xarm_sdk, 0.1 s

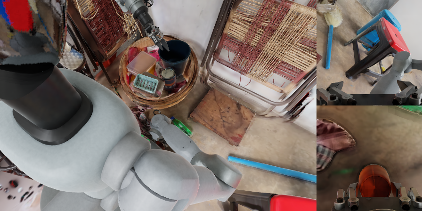R 267 -43 37, 2 0 -100, 14 -99 0, 57. L 462 82 572, -23 -87 -44, -72 -16 68, 97. Camera -28 -249 1122, 40 30 -86, 60 -80 0
right.set_servo_cartesian([266.9, -42.9, 36.5, 179.8, -1.1, 8.1])
right.set_gripper_position(503)
left.set_servo_cartesian([461.6, 81.9, 571.6, 123.1, -35.8, -35.7])
left.set_gripper_position(850)

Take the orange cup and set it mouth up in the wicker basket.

right.set_servo_cartesian([269.2, -40.1, 48.8, 182.0, -1.5, 8.0])
right.set_gripper_position(141)
left.set_servo_cartesian([461.6, 81.9, 571.6, 123.0, -35.9, -35.8])
